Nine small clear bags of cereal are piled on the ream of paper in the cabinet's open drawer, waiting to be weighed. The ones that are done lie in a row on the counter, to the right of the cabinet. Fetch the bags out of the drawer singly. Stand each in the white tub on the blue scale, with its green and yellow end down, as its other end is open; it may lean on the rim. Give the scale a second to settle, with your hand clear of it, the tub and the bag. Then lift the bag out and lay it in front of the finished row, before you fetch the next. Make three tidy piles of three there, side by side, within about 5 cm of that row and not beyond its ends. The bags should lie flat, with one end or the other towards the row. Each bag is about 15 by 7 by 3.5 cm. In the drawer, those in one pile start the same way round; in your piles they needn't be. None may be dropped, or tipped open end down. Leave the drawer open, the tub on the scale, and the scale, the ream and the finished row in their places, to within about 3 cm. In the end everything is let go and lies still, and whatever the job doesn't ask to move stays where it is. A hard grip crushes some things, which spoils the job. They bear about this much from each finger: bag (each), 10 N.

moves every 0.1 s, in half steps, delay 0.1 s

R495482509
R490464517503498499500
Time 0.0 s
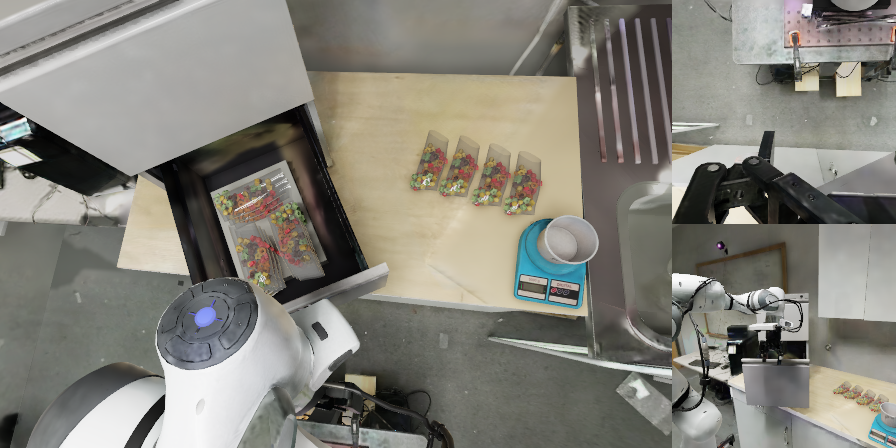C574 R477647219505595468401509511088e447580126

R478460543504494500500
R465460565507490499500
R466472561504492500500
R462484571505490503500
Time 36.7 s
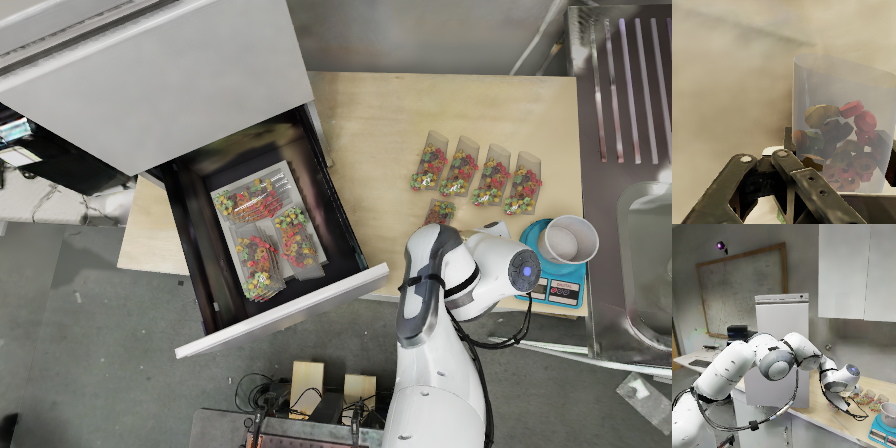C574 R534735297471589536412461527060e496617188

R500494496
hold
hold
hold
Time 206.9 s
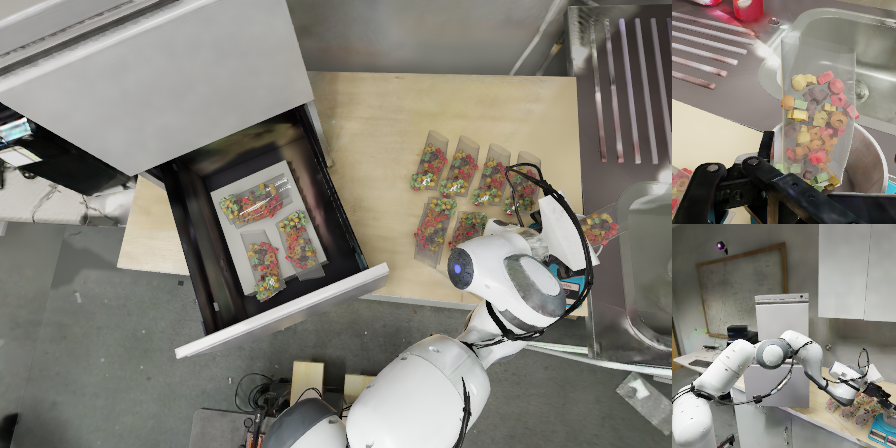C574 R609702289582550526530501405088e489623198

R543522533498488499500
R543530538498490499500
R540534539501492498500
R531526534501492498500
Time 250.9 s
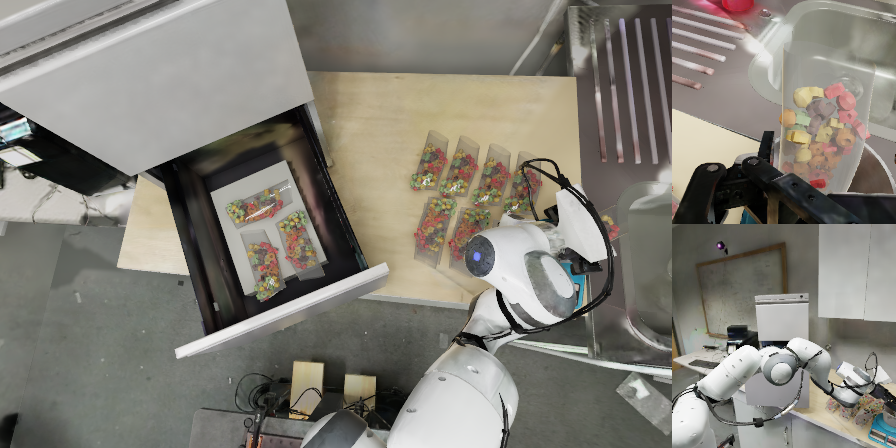C574 R616707291582553521526498403088e498630194

R516512516505496503500
R516512516505496503500
R516512516504496505500
R514514515504496505500
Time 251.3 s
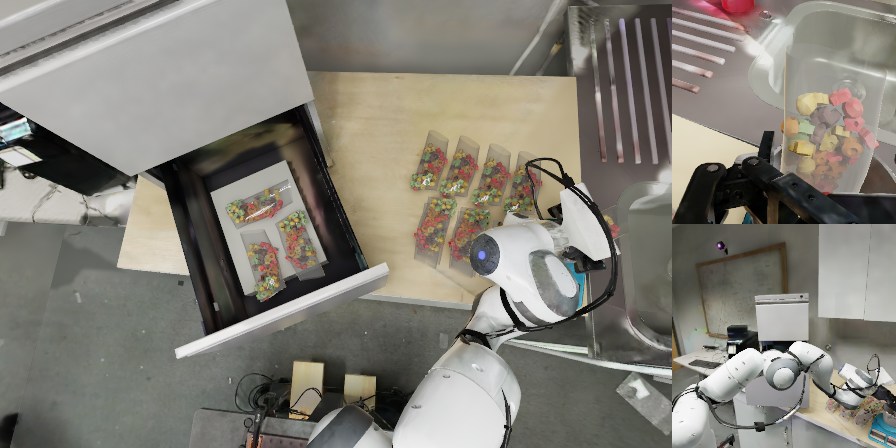C574 R619708292582553521526498403088e500634195

R514514515503496504500
R508512514
R504508514
R499506511
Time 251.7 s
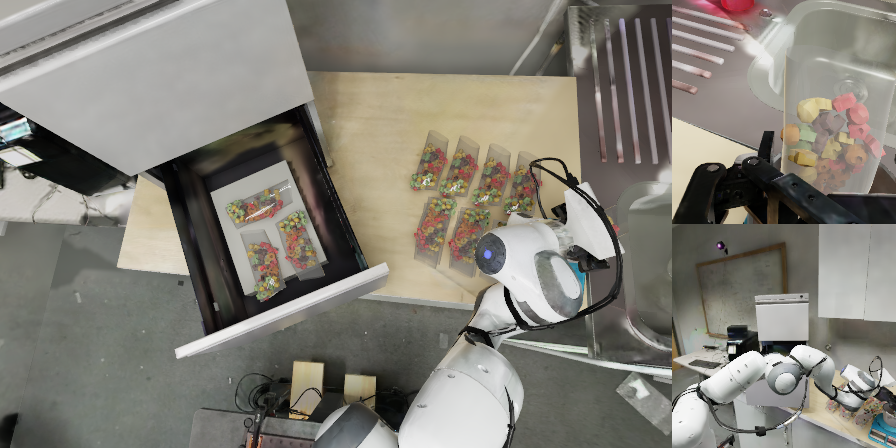C574 R621709293582553521526498404088e501637195

R497504510
R498502508
R496502507
R496502507
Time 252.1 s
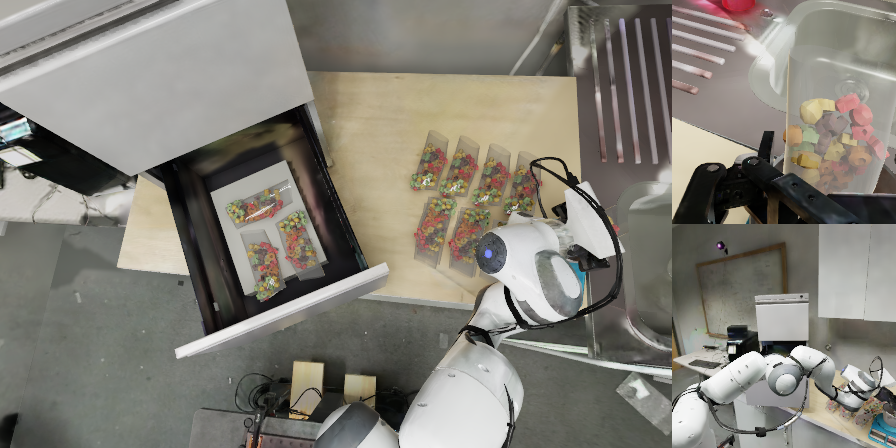C574 R621709293582553521526498404088e502638195

R497504505
hold
hold
hold
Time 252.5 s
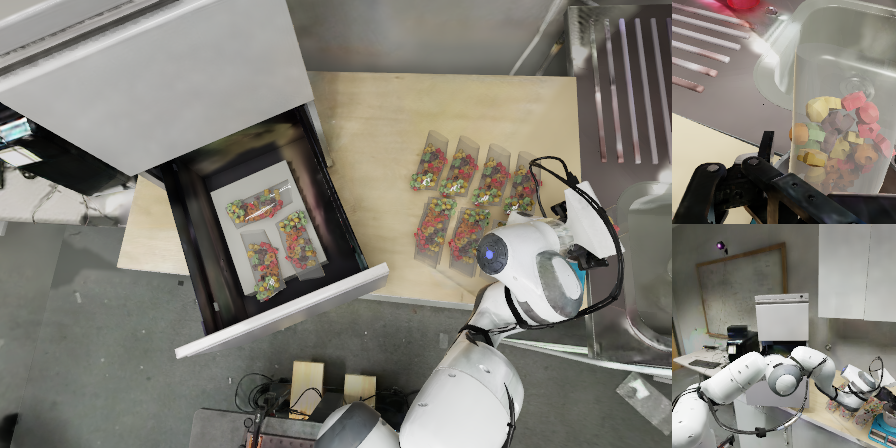C574 R620710294581554523527499404088e502638195

hold
hold
R500498500500500500472
R498498499500500500472
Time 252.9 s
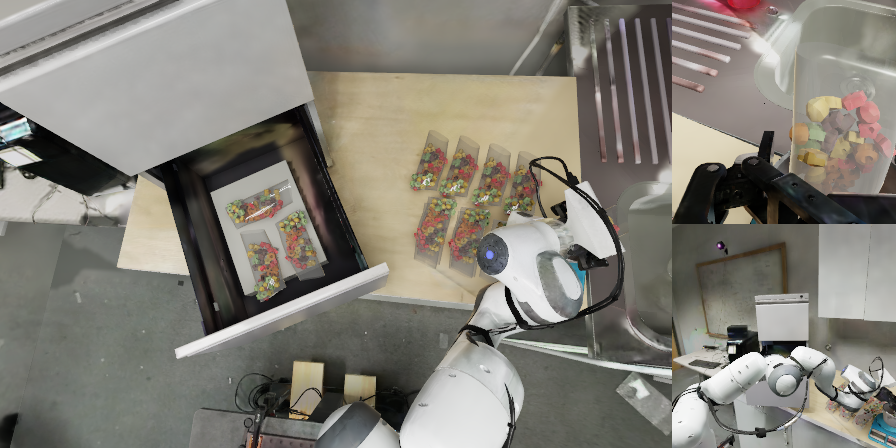C574 R620710294581554523527500404086e502638195

R498500499500500500475
R498500499500500500485
R499500497500500500495
R497500496
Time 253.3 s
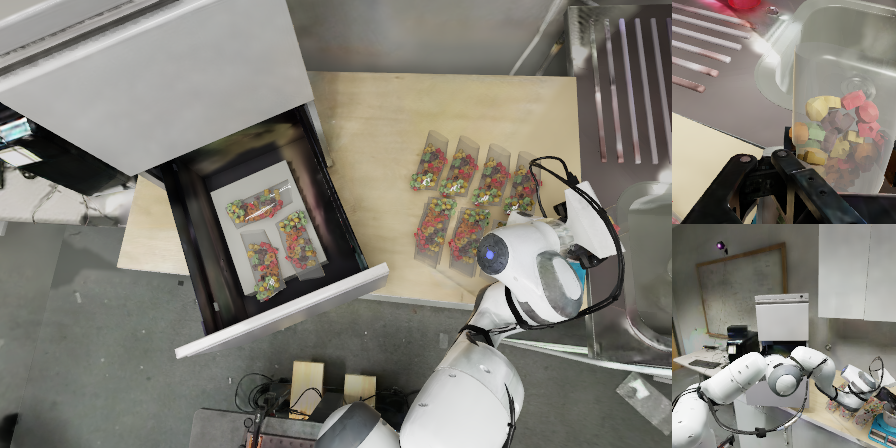C574 R620710294581554523528500404060e502638195

R497490498
R495480497
R491450495
R490420494
R484384491
R477360487
